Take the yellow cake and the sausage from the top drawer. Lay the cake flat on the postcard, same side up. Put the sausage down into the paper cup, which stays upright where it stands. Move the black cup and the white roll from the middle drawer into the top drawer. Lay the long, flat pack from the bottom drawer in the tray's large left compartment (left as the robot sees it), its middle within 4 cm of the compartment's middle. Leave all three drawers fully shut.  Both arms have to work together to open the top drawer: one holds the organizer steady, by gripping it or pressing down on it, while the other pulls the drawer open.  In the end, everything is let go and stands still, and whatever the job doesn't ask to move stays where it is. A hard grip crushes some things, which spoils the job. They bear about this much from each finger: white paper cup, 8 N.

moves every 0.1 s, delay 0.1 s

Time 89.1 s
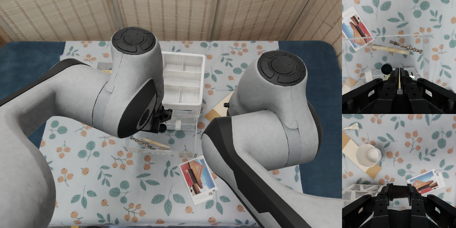C567 R540664305500600505492505400029e560550196 L483665311498600496401499516003e442553213

R501496495 L499492492
R501498497 L500493491
R500501498 L500493491
R500502498 L500493491
R500503499 L499493493
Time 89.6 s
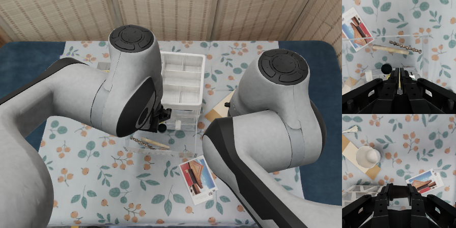C567 R541662304501600505490505401029e560550194 L483664311499600495401500517003e442553212

R500503499 L499495495
R500503499 L498498496
R500502500 L498501497
L499503497
L499503498
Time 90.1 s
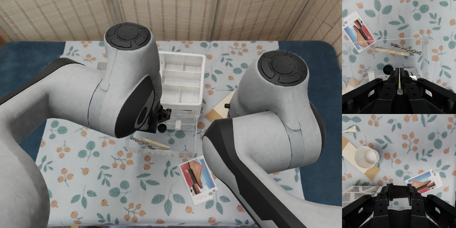C567 R541663304501600504490504401029e560550194 L483661309500600495402501517003e442552210

L500502500
hold
L501500502
L501500502
L501500502
L501500502
L501500502
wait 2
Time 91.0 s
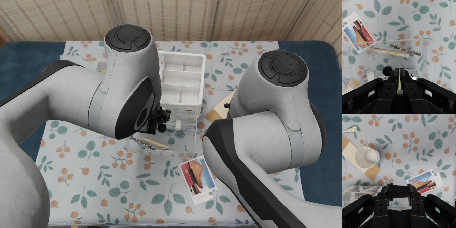C567 R541663304501600505490505401028e560550194 L482662309500600495402501517003e442552210

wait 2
L500503499
L500506497
L501513492
L502520488
L503526484
L505528482
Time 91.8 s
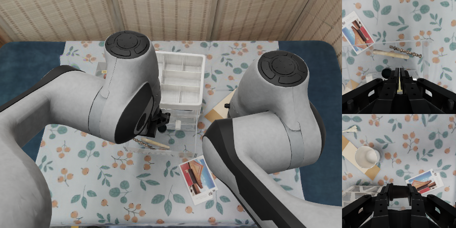C567 R541663304501600505490505401028e560550194 L482665308500600495402501517003e442552210

L506524484
L506521487
L507518490
L507515492
L507515494
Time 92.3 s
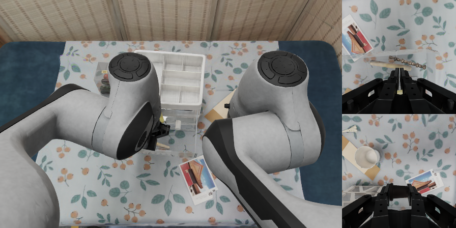C567 R541663304501600505490505401028e560550194 L482673303500600496402500519003e443552210

L507514496
L507513497
L508513498
L508514499
L508513499
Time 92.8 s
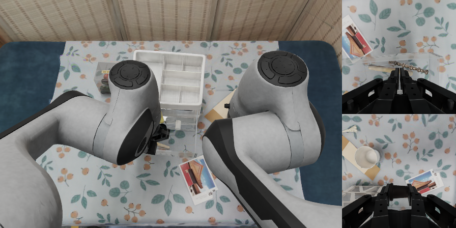C567 R541663304501600505490505401028e560550194 L482676302500600496402501518003e443552210

L507512499
L506509499
L506507500
L506506500
L506505500
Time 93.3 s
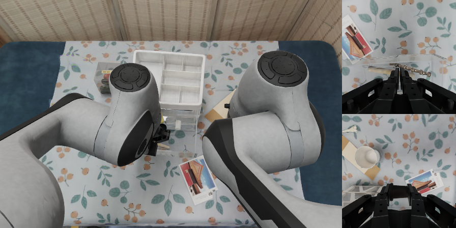C567 R541663304501600505491505401028e560550194 L482678301501600495402502518003e443552211

L506505500
L505505501
L504504501
L503503501
L503503502
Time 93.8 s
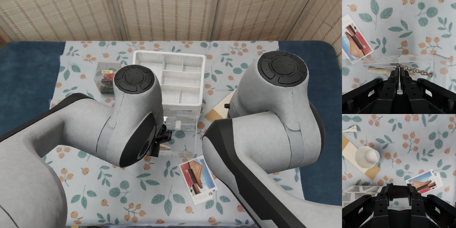C567 R541663304501600505491505401028e560550194 L483678301500600496401500517003e443553212

L502502502
L502501502
L501500502
hold
hold
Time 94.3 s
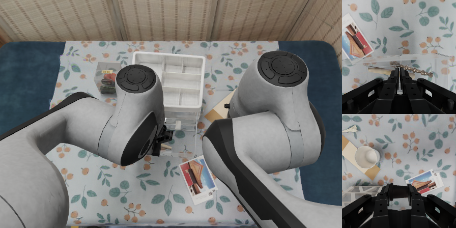C567 R541663304501600505491505401028e560550194 L484679301500600495402501517003e442553213

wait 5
L499499499
L499498499
L499497500
L499496500
L499496500
L499495500
L499493499
L498490499
L497489498497501501490
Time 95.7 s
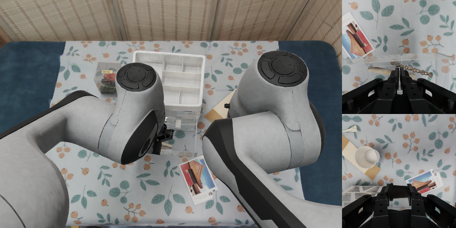C567 R541663304501600505491505401028e560550194 L484678302500600496402501517003e442553214

L496488497495502502496
L495490496491504503496
L495491497487506504500
L494494500484508505500
L494496502481510506500
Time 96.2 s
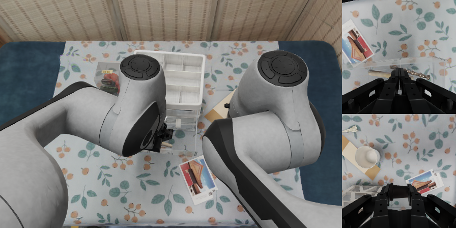C567 R541663304501600505491505401028e560550194 L483676301497599488402499520001e442554215

L494498504479510506499
L495499505478511506499
L496499505478511505499
L497499505478511505499
L499498504480509504499
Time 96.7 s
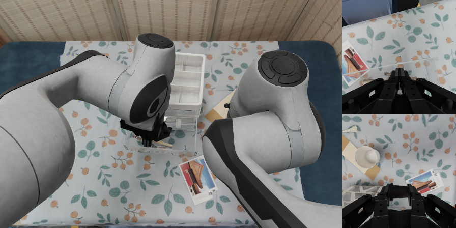C567 R541663304501600505491505401028e560550194 L480676300486593465405497530001e441559229

L500497504483508503499
L500496505487506502499
L500495504491505501499
L500496504495504500499
L500496502497503500499
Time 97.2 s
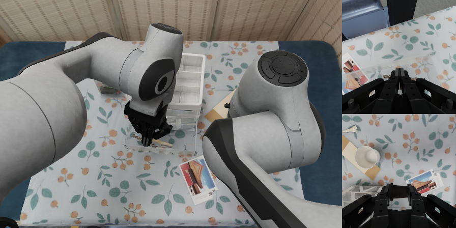C567 R541663304501600505491505401028e560550194 L480677300480585451407499536001e440565240

L500496502498503499499
L500496501498503499499
L500496501498503499499
L500496500
L499496500
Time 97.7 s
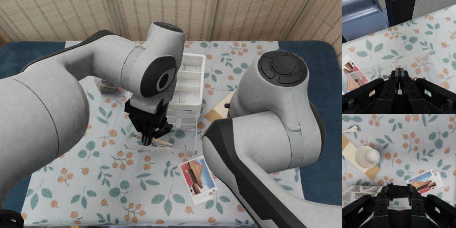C567 R541663304501600505491505401028e560550194 L480677301479584450408500539001e441566241

L499496500
L499497500
hold
hold
hold
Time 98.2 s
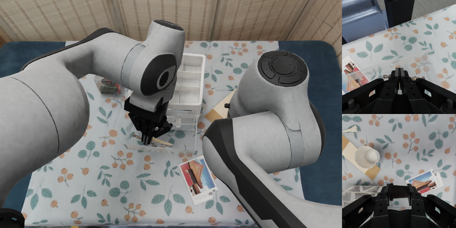C567 R541663304501600505491505401028e560550194 L480676301479584449408501539001e441567242

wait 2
L500500499
L500501501
L501502502
L501503503
L501504504
L502505504
L502506504
L502506504
L502507504
L502506505
L502505505
L502505505
L502504505
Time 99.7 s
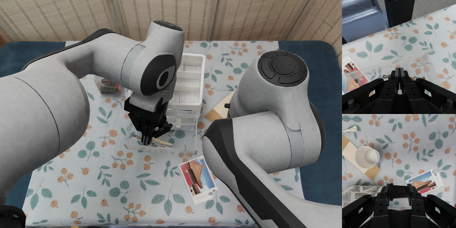C567 R541663304501600505491505401028e560550194 L480677301479584449408501539001e441567242

L502504504
L502504503
L502504501
L502504500
L501503500
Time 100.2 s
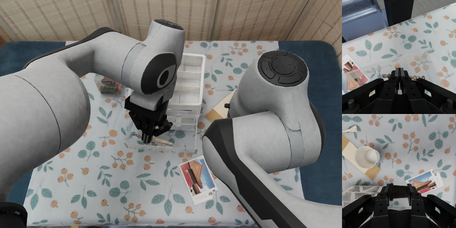C567 R541663304501600505491505401028e560550195 L480677302479584450408501540001e441567243

L501503500
L501503500
L501502500
hold
hold
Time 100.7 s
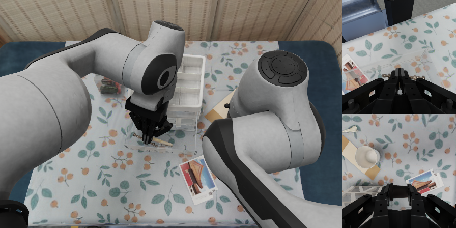C567 R541663304501600505491505401028e560550195 L480678302479584449408501540001e441568243

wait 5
L499499498
L499499497
L498499495
L498499493
L498499491
L498498489
L497498488
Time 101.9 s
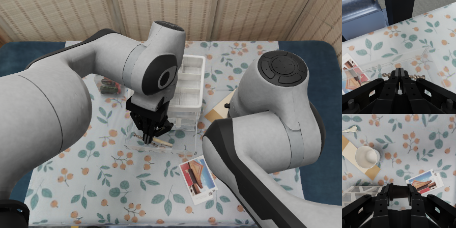C567 R541663304501600505491505401028e560550195 L480678302479584449408501539001e441568243

L498497488
L498495489
L498493489
L498492490
L498491490
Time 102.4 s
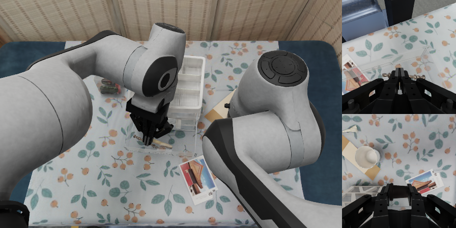C567 R541663304501600505491505401028e560550195 L480678301479584449408501540001e441568243

L498490490
L497487490501499500499
L497484490
L496485492504498500499
L495486494508498500499
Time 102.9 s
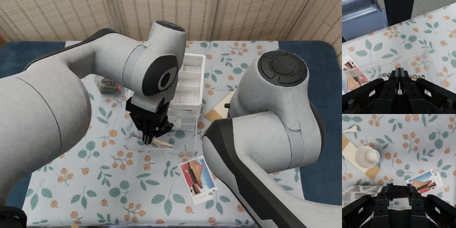C567 R541663304501600505491505401028e560550195 L480676302479584451408500540001e441566241

L493488498513497499499
L490490500518496499499
L487491502521496500499
L484492502523495501499
L482493502523496502499
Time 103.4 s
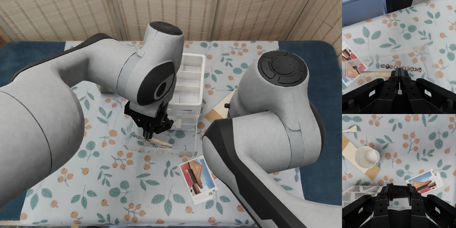C567 R541663304501600505491505401028e560550195 L481676306482592466407495535001e441562235

L482493501522496502499
L483493497517497502499
L484494497515497502499
L484495498515497502499
L484495500515497502499
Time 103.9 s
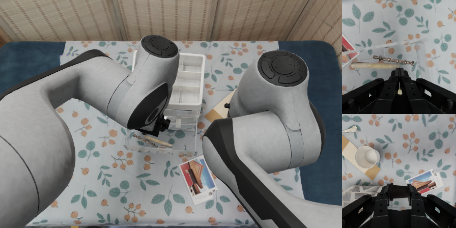C567 R541663304501600505491505401028e560550195 L479676309482597487405487529001e441557224

L484495500515497501499
L484495500514497501499
L484495498511497502499
L485494496508498502499
L487494495505498502499
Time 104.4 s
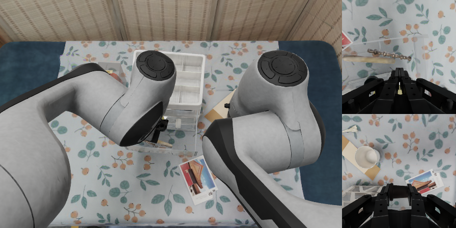C567 R541663304501600505491505401028e560550195 L477676312482598501405482524001e442555219

L488494495503499502499
L488495495502499502499
L488495495
L490496496
L493496496
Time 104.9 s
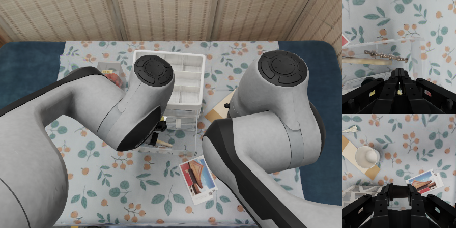C567 R541663304501600505491505401028e560550195 L475676311481598504405481523001e442554217

L497498498
hold
hold
L502501500
L502501501
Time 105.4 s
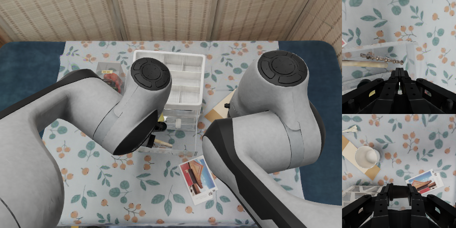C567 R541663304501600505491505401028e560550195 L474674310480598505405479522001e442553214

L502501501
L502501501
L501501501
L501501501
L501501501
L501501501
L501501501
L502501501
L502501501
L501501501
hold
hold
L501500502
L501500502
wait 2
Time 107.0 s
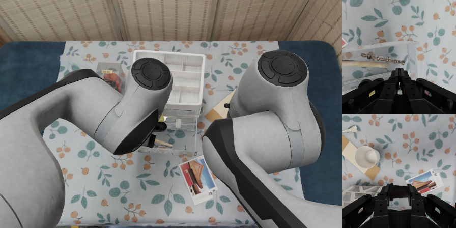C567 R541663304501600505491505401028e560550195 L474675310480598504405480522001e442553215

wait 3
L501500502
L502501504
L503503505
L503505506
L502507504
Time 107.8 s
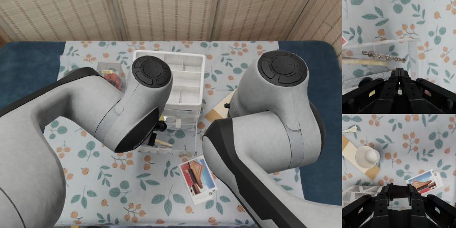C567 R541663304501600505491505401028e560550195 L475675311481598504405480522001e442554216

L502509502
L501509501
L501510501
L501508501
L501506501
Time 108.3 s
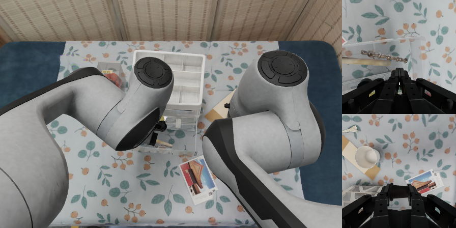C567 R541663304501600505491505401028e560550195 L475678312481598504405480522001e441554219

L500504500
hold
L499501499
L499500497
L498500494
L498500491
L497500488
L497500486
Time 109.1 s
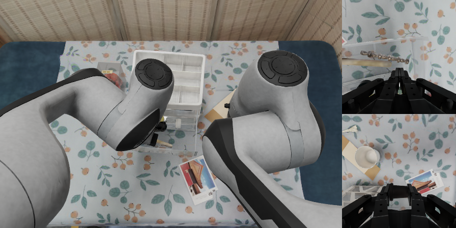C567 R541663304501600505491505401028e560550195 L475679311481598503405481523001e441555220

L497499486
L496498488
L496497489
L497497489
L498497490
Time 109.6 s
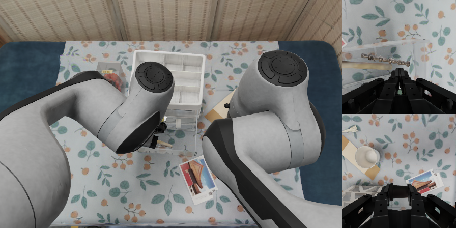C567 R541663304501600505491505401028e560550195 L475680310481598503405481523001e441555219

L499497490
L501497491
L504497492
L505497495501495499499
L506497496501492499499
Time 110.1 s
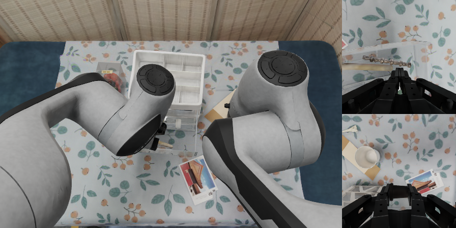C567 R541663304501600505491505401028e560550195 L476680309480598504405480522001e442554219

L507498499501486498499
L509498501500482496499
L511498503500479495499
L511498504499477495499
L510500505498479496499
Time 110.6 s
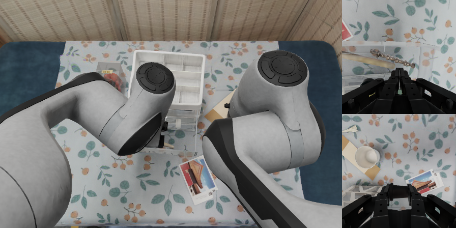C567 R541663304501600505491505401028e560550195 L477679309483598503402483504001e442554219

L509501505497481496499
L507502503497487497499
L505502502497491498499
L503501501497495499499
L503500500497497499499
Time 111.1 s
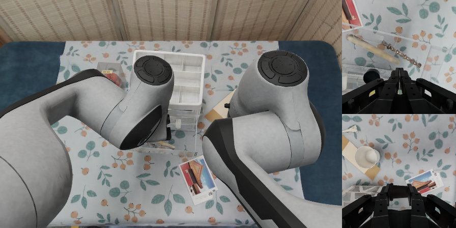C567 R541663304501600505491505401028e560550195 L479679311486599501402486487001e441555221

L501495500497498499499
L499491500497498499499
L496482501
L493474500
L490465500
